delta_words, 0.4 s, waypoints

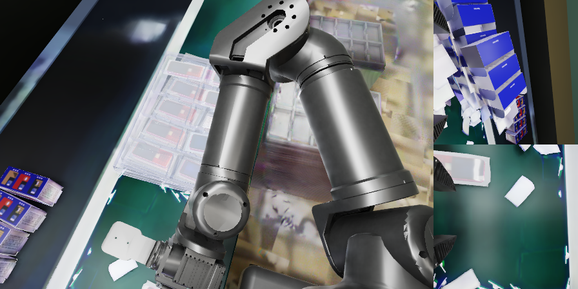R -94 643 44, -25 97 8, 33 0 94, 55. L -201 393 -414, -68 58 45, 54 -1 84, 94. Camera 766, 0 89 45, 100 0 0

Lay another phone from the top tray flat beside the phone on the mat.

R right 36 away 146 ccw 4 open 1
